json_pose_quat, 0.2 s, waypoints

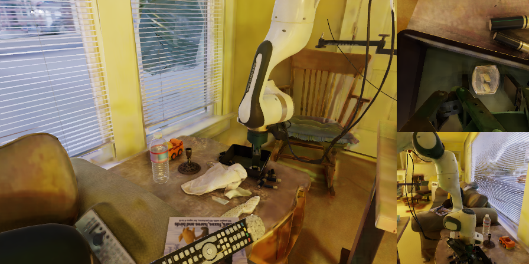R 500 -36 17, 0 0 -100, -38 92 0, 49. Camera 203 788 544, 52 -75 -40, -83 -56 -1
{"arm": {"position": [0.500, -0.036, 0.017], "rotation": [0.001, 0.196, -0.981, 0.000], "gripper": 0.049}}

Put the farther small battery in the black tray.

{"arm": {"position": [0.501, -0.035, 0.063], "rotation": [0.001, 0.192, -0.981, 0.000], "gripper": 0.048}}
